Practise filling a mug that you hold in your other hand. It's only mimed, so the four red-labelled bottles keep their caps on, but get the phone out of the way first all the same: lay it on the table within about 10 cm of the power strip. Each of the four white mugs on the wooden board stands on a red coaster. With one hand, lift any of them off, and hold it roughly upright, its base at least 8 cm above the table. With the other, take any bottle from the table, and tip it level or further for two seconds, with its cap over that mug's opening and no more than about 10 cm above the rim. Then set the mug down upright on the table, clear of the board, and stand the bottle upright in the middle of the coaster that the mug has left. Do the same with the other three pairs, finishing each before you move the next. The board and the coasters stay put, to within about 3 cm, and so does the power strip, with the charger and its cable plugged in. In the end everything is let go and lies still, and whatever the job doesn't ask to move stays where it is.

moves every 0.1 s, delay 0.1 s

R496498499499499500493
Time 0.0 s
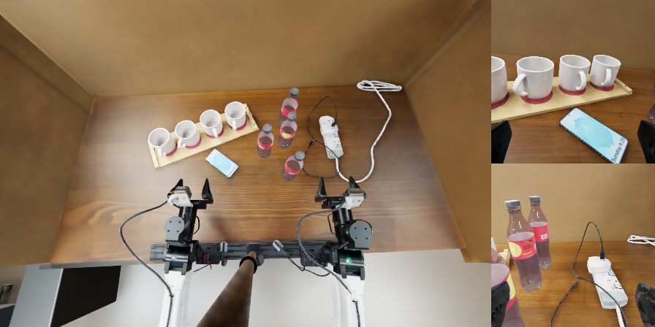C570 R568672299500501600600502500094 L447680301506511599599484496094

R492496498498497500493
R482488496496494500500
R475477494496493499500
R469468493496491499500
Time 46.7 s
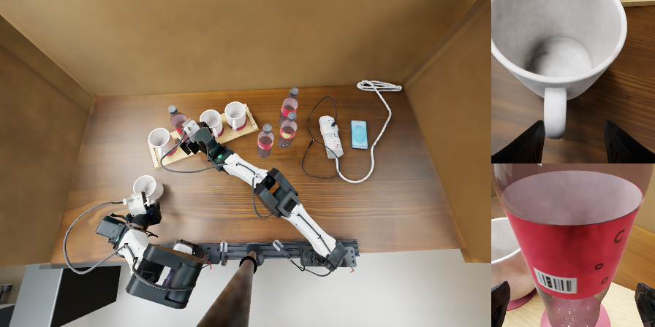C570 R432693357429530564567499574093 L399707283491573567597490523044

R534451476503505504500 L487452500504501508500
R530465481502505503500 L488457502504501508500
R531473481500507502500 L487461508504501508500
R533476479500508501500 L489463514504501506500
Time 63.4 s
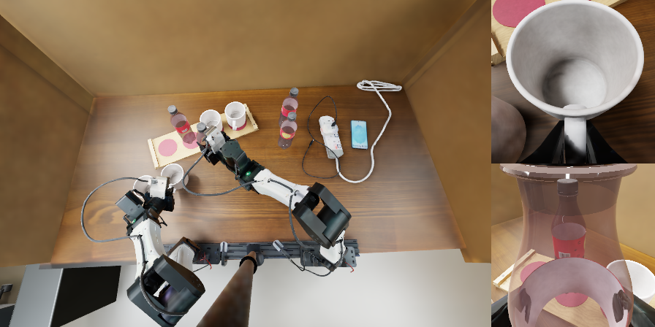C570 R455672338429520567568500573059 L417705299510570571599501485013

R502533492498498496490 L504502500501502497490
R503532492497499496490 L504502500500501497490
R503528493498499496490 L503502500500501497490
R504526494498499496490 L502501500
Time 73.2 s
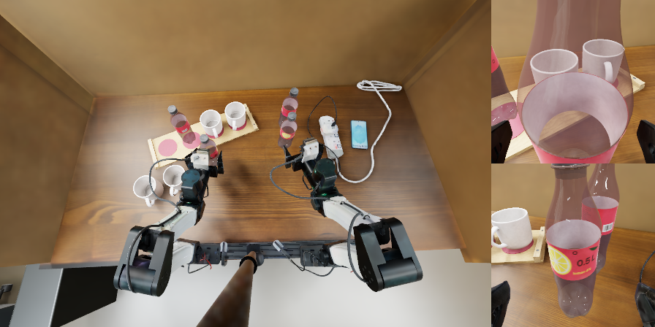C570 R541684337471523593595500530093 L457688333514525596599500486093

L502492513
L501492510
L501492508
L501492507
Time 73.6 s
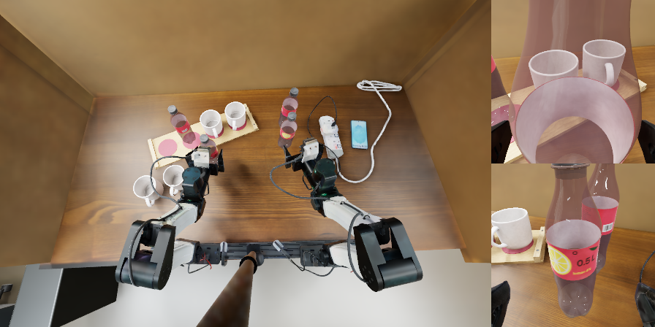C570 R541684337471523593595500530093 L457688335514524596599500486093

L501492507
L501491507
L501493505
L501497503
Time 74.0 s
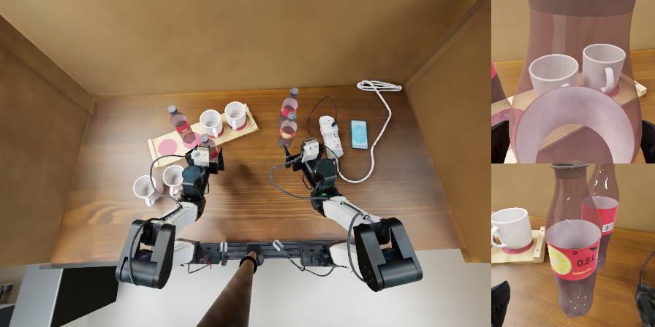C570 R541684337471523593595500530093 L458686336514523596599500486093

hold
hold
hold
hold
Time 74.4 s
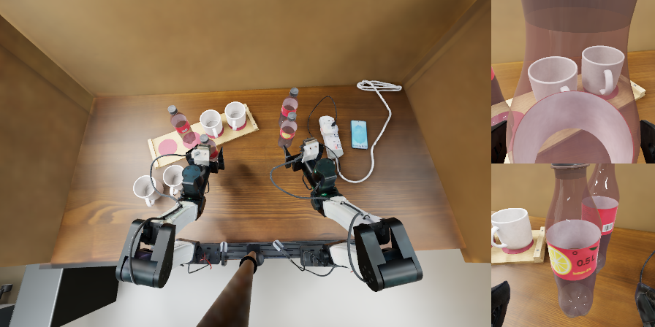C570 R541684337471523593595500530093 L458686336514523596599500485093

hold
hold
L500500500500500500460
L499500500500500500460
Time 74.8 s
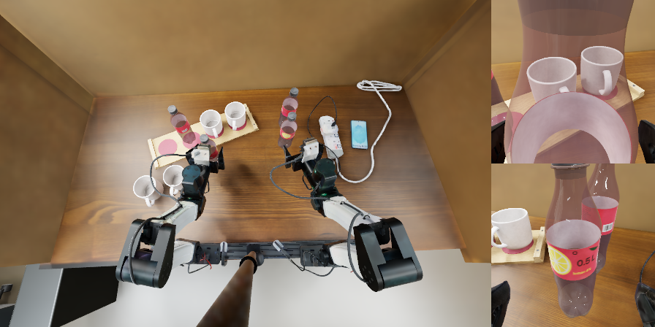C570 R541684337471523593595500530093 L458686336515523596599500485072

L500500500500500500460
L499500500500500500460
L499500500500500500460
L499500500500500500460
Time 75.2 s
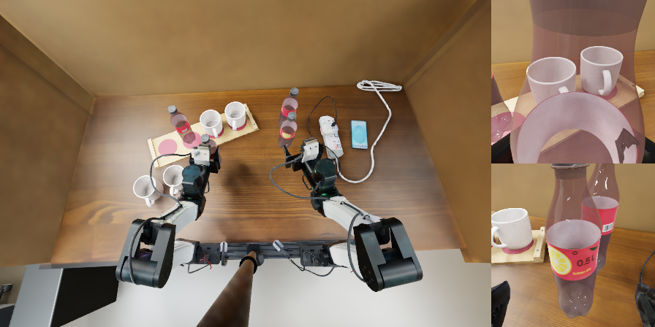C570 R541684337471523593595500530093 L458686336515523596599500484059

L499500500500499500460
L499496500
L498492500
L496482500
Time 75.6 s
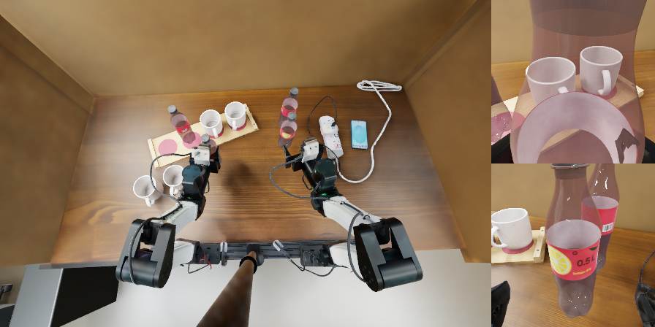C570 R541684337471523593595500530093 L458686337515524596599500484059

L494473500
L482460503503498500490
L472452506504498500490
L465459507505498500490
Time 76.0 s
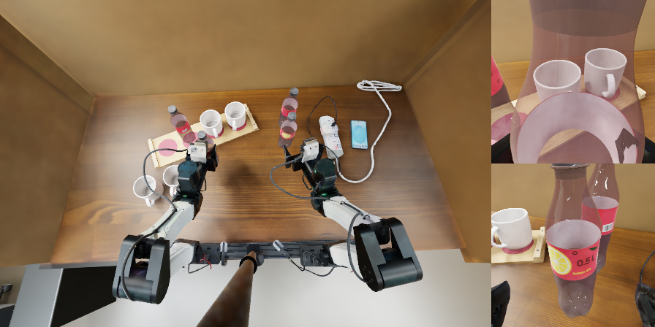C570 R541684337471523593595500530093 L453679337512527596599499488059

L464469507505499500490
L465483506502499500490
L465489505501499500490
L464492505501499500490
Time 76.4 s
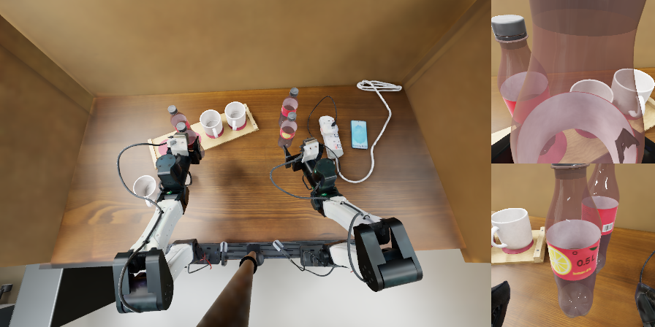C570 R541684337471523593595500530093 L438670340506522597600499494059

L463498505500498500490
L463501505499497500490
L463501506499495501490
L462499507500494501490
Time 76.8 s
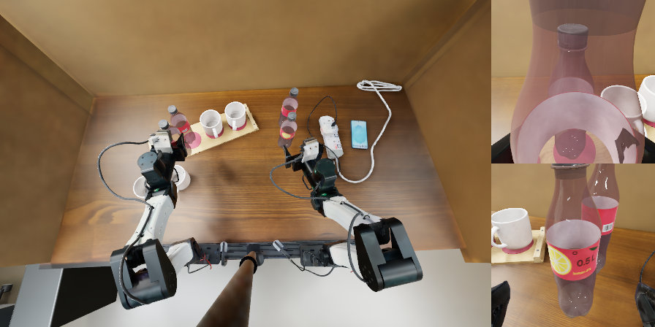C570 R541684337471523593595500530093 L422670343499523597600499501059

L462500511500493501490
L462500516500492501490
L463499518500492500490
L465505520501492500490
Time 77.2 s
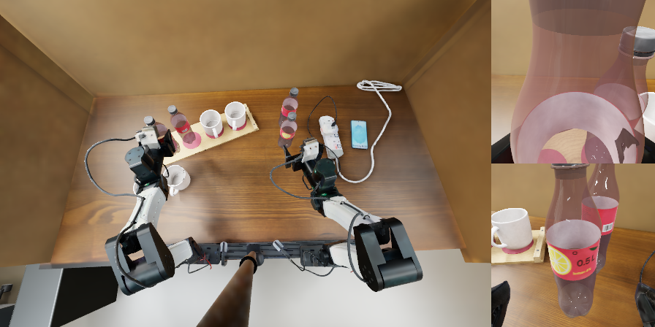C570 R541684337471523593595500530093 L410671348491523597600499509059

L468510520501492501490
L473515518499493500490
L480512511499494500490
L484510507500495500490
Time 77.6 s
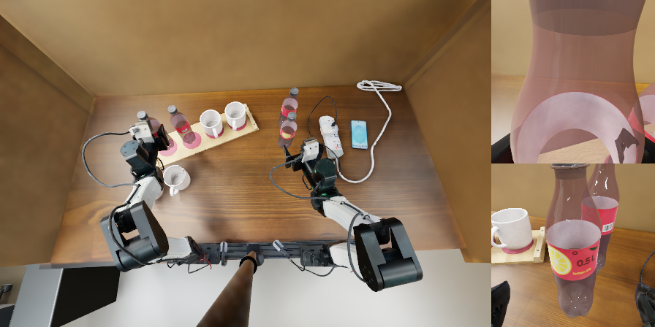C570 R541684337471523593595500530093 L404675354488523597599499513059

L488510504500495500490
L489514503500495500490
L490513502500496500490
L491514500499496499490
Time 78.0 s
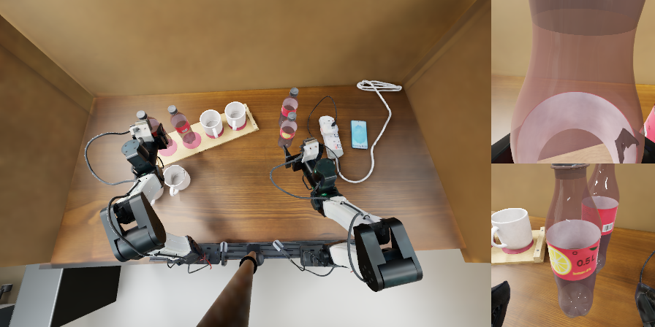C570 R541684337471523593595500530093 L403678356487521597599500514059

L492512499498496499490
L493511498498496499490
L494512498499496499490
L494513498499496499490
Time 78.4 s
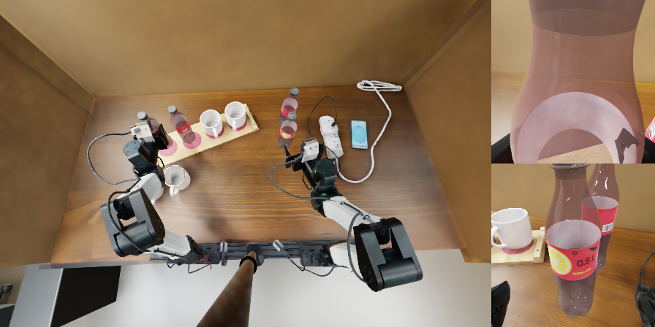C570 R541684337471523593595500530093 L402679357486521597599500514059

L495515497498497499490
L495513496498497499490
L496511495498497499490
L496511495497497498490
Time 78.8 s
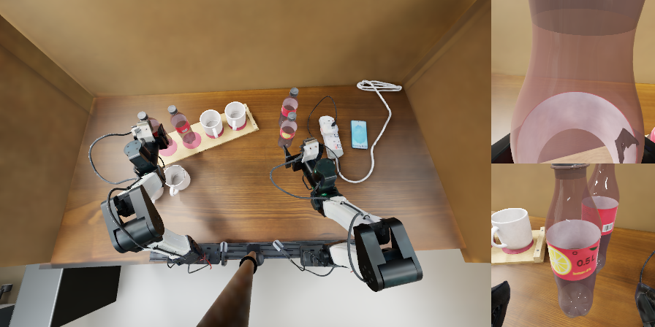C570 R541684337471523593595500530093 L401680357486520597599500515059

L496511494497497498490
L496511494497497498490
L497511495497497498490
L498510496497498498490
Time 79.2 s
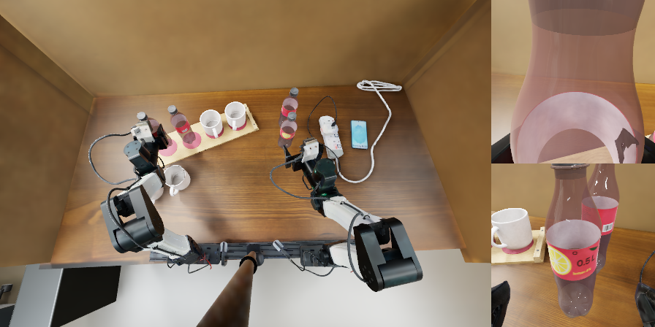C570 R541684337471523593595500530093 L401682356484521596599500516059

L499507497
L500504498
L500502499
hold
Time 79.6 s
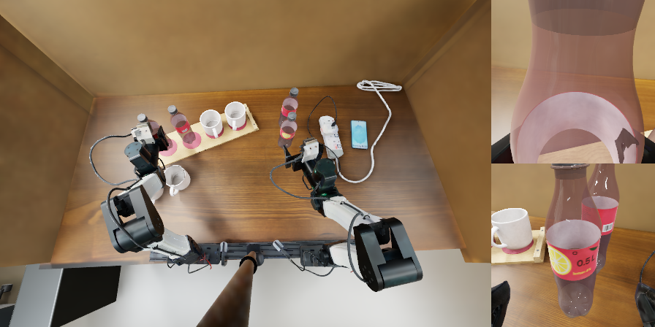C570 R541684337471523593595500530093 L400683356483523596598499517059

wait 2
L500501500
L501503500
L501503500501500501536
L501501500501500501536
L500500501500500500527
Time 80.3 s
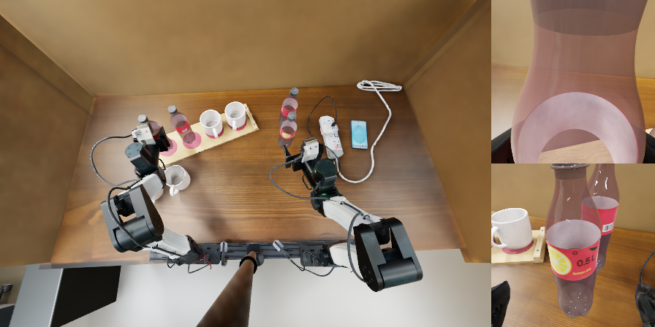C570 R541684337471523593595500530093 L400684356483523596598499517092

hold
hold
L500498501
L500498501
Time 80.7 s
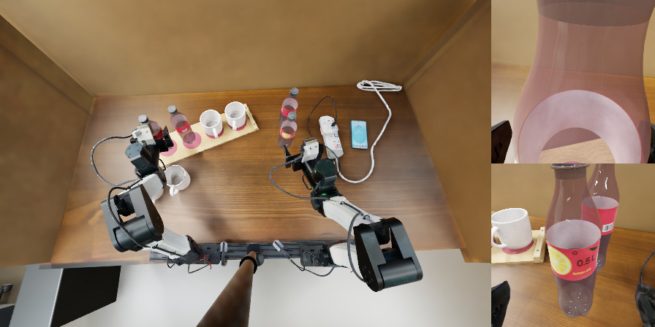C570 R541684337471523593595500530093 L400684355483523596598499517093

L502495495
L503493489
L507488476
L511479466501500501500
L509475474503500502500
L517478477500500502500
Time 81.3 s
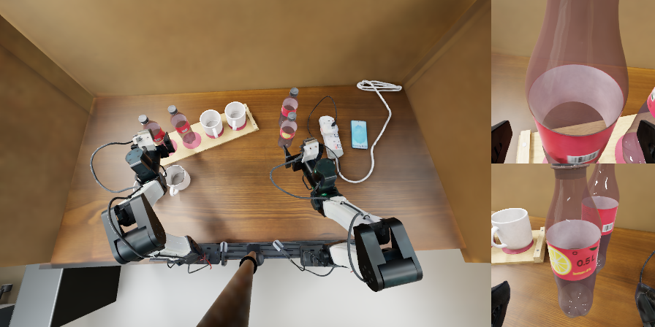C570 R541684337471523593595500530093 L403682347482525595598499519093

L525488476496499500500
L530488474495498500500
L536489487495498501500
L538496497493497500500
